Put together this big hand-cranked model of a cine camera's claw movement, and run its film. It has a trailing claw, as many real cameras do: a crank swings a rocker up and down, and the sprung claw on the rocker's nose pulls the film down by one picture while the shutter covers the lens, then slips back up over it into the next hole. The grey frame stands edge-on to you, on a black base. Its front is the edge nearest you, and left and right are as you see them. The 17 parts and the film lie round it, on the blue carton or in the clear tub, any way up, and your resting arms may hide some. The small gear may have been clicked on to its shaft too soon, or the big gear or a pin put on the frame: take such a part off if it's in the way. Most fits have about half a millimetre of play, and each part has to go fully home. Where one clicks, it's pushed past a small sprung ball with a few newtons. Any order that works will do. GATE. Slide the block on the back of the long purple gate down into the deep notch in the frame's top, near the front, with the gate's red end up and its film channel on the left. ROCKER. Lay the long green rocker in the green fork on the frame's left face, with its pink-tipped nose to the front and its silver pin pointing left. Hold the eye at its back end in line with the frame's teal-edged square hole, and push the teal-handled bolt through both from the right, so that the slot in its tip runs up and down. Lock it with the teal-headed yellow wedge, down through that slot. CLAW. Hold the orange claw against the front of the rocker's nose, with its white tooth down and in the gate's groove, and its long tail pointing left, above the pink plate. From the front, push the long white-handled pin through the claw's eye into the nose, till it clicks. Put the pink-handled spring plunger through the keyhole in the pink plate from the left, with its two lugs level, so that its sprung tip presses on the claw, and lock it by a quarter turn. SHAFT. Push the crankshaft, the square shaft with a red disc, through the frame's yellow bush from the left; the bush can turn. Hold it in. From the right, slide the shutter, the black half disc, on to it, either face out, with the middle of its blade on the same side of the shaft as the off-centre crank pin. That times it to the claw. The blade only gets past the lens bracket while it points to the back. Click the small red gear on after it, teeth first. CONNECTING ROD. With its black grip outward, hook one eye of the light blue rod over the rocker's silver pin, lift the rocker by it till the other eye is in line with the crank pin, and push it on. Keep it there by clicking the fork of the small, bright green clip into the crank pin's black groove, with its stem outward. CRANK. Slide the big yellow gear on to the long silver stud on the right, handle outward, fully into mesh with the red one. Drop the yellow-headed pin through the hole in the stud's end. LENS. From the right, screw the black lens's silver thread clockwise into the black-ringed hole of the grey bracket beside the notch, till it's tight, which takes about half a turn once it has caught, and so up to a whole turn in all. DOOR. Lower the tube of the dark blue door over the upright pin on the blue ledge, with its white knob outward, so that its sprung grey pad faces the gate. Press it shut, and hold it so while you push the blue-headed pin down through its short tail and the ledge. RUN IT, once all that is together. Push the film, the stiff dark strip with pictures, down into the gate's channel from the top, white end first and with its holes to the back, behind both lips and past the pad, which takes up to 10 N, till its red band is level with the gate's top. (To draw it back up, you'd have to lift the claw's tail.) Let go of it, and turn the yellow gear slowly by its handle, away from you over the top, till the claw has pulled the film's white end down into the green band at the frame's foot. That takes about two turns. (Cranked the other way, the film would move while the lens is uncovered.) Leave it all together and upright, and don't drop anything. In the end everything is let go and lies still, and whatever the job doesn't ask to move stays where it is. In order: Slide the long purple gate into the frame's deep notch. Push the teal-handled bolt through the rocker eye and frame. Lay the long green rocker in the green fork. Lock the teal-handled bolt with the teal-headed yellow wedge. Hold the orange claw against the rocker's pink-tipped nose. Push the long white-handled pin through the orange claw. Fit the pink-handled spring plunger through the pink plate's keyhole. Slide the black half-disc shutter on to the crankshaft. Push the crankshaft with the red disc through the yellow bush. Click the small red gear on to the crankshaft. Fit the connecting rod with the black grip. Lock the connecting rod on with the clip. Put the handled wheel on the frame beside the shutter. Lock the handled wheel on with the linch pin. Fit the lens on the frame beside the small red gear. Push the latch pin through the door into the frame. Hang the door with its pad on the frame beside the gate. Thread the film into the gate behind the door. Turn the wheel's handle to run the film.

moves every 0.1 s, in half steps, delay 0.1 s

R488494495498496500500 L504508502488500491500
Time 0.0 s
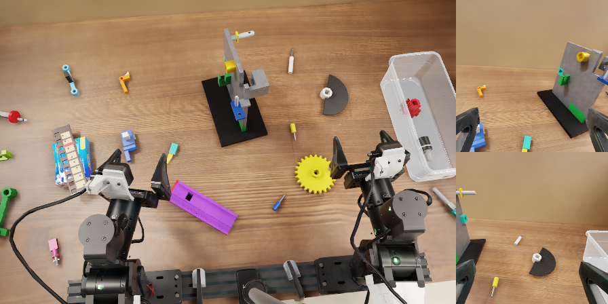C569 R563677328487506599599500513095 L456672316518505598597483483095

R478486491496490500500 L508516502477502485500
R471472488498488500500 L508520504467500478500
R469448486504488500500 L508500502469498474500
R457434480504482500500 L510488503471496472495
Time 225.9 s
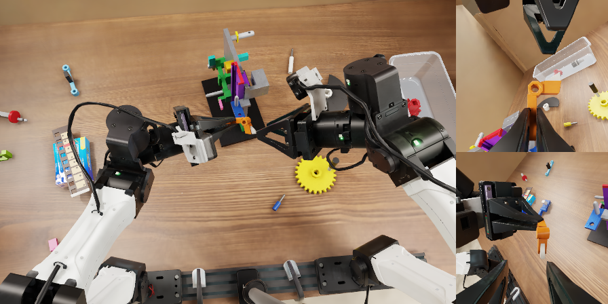C569 R512647315418552522553556564036 L501653322595505532522563426007

L509458488512508499494
L509458488512506499494
L509458490512506499494
L509456490512506497494
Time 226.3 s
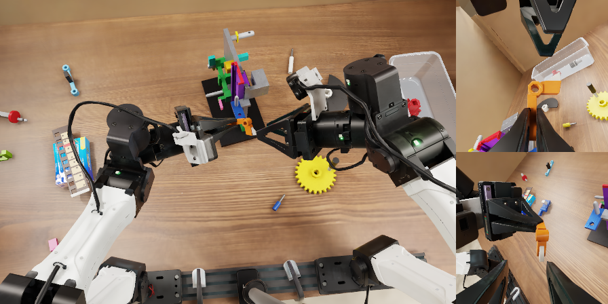C569 R512647315418552522553556564036 L501653322595505531521563426007

L506464492510506497494
L504480492506504498494
L502488496
L500494498
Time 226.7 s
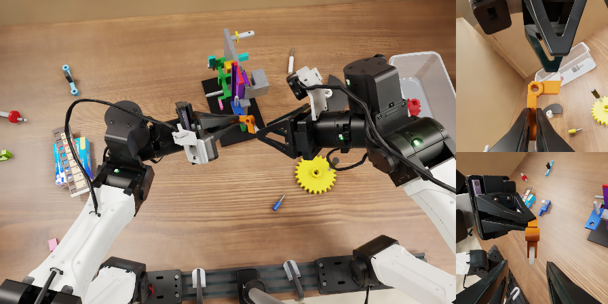C569 R512647315418552522553556564036 L502649321596503529520567428007

hold
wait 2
R492504504
R484508507500502500500
R484508507
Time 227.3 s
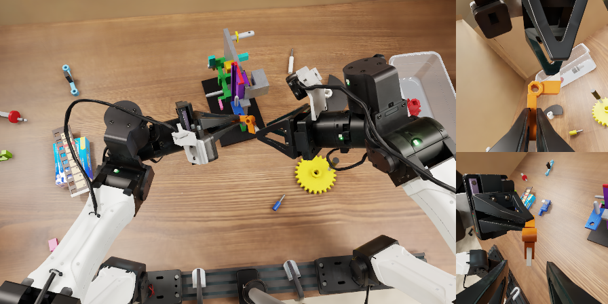C569 R511646315417552522552556564036 L502648321596502529520567428007

R485512509
R487516509498506498500
R485520509498506498500
R487524509496506498500
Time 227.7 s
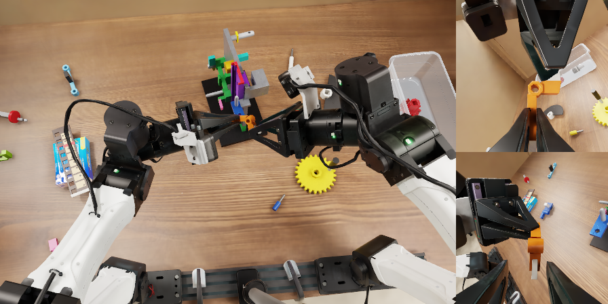C569 R508646316417550523551555566036 L502648321596502529520567428007

R487530509494506496500
R488536507492506496500
R492534506492506496500
R498532504492506496500
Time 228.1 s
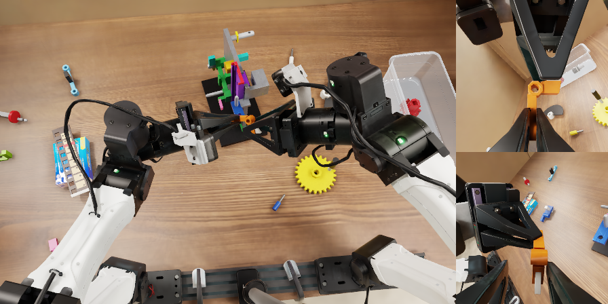C569 R506647317417551523552555566036 L502648321596502529520567429007

R500528504494506496500
R500526502494504496500
R500526502494504498500
R500526502494504498500
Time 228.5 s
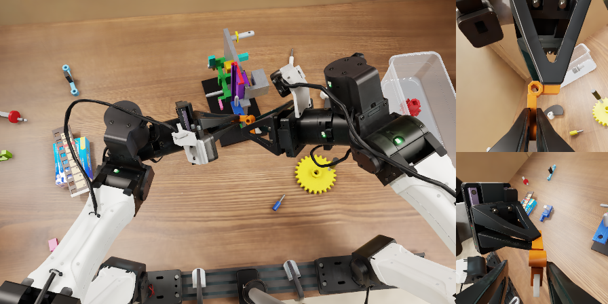C569 R506648317417551523552555565036 L502648321596502529520567429007

R500520502496504498500
R500510500
hold
hold
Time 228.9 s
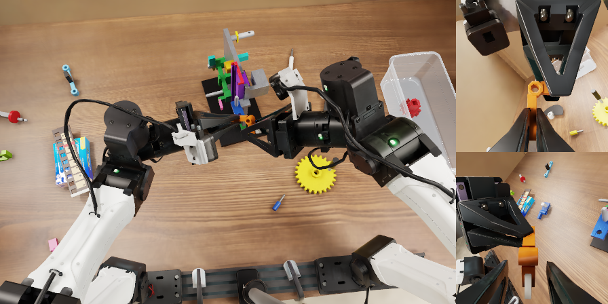C569 R506650318418553524554556563036 L502648321596502529520567429007

hold
hold
hold
R500498500500498500465
R502498500500498500465
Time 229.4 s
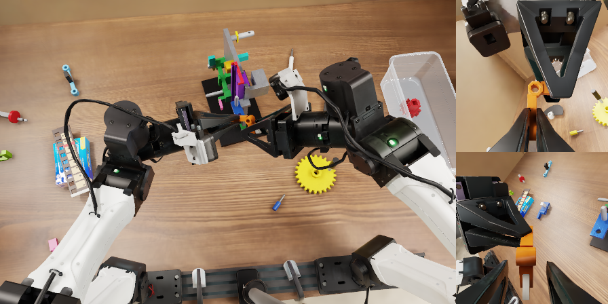C569 R506650318418553524554556563012 L502648321596502529520567429007

R500496500500498500488
R500498500500498500492
R500496500500498500492
R500496500500500500492
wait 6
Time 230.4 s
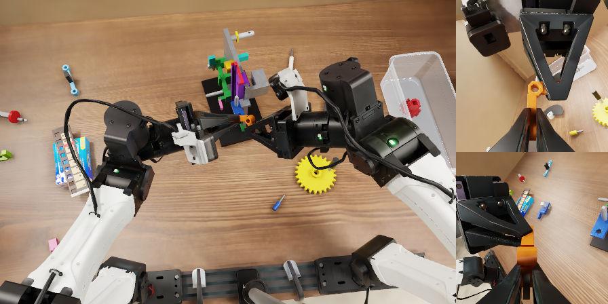C569 R506650318418553524554556563009 L502648321596502529520567428007

hold
L500500500500500500514
L500500500500500500511
L500500500500500500507
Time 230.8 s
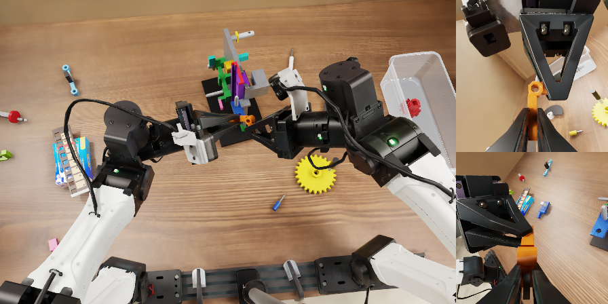C569 R506651317419553523555556562009 L502648321596502529520567428018

R500496502
R500496502
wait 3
L476500497
L452500492500498500500
L439500483
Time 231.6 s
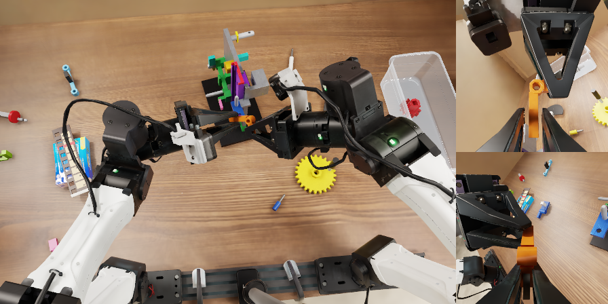C569 R506650318418553524554556563009 L499648322595502530521567429017

L437504473
R514512501514496499492 L461510474
R528518505530492496492 L485514477498508502500
R538528502540488494492 L497514484496508502500
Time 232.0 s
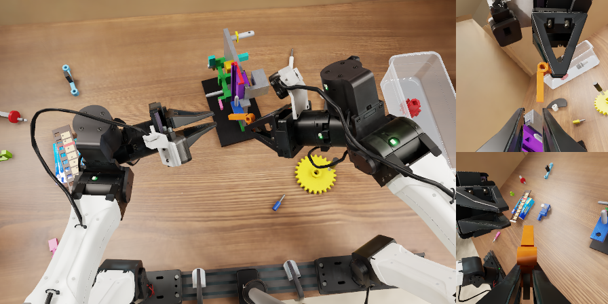C569 R507649319418550526553552567009 L491646320595501531522568430017

R540538498545484490492 L499512490
R536542496545482490492 L514520505490510507500
R536542494547482490492 L531530520483518513500
R536542494547482490492 L540520530489526515507
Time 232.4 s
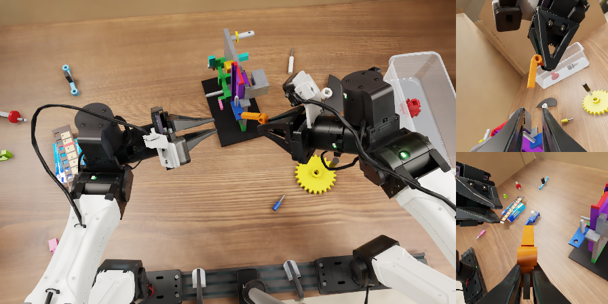C569 R513653320417545533550533580009 L492652320596508527517557420017

R534540492547480488492 L547508526497530516507
R534540492547480488492 L547504516501534514507
R532542492549480491492 L548502510503536510500
R533542490549480491492 L548498506508536506506
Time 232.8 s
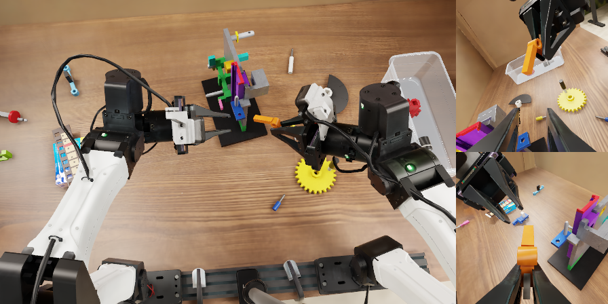C569 R519657321417539539545509589009 L499657324598520509499542409027

R533542488547478490492 L548498501506538504500
R531540488545478490492 L548494493504538502505
R525536487540480492492 L548490493508534496500
R517532487532482494492 L540488494512528493500
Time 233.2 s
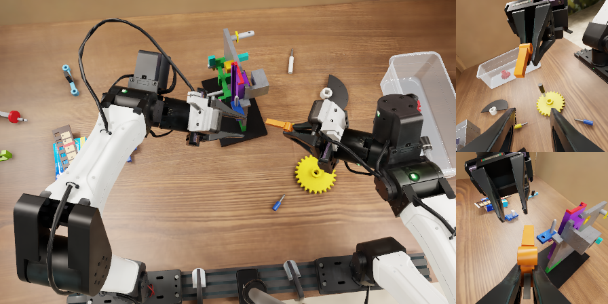C569 R525661321415533541539486591009 L506659323596525489481533408033

R513528487526484495492 L534486494510518493500
R511528487520488495492 L530488496510512493500
R511528487514490497492 L528488495506508494500
R509526488512492497492 L524492493498506496500
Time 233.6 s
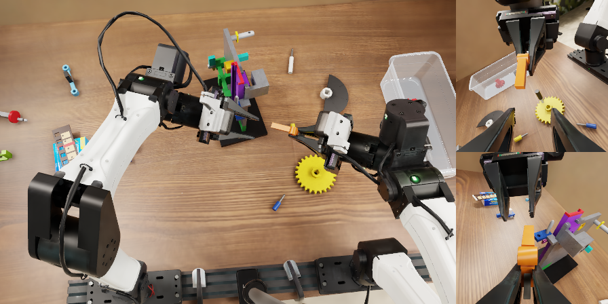C569 R527662321414530541533473590009 L510659322595524483475539411033

R509524490512492499492 L522496493494504496500
R509526490510492499492 L522498491492502498500
R509528490508494498492 L521504485490502499500
R507526490504494498492 L513502483488502501500
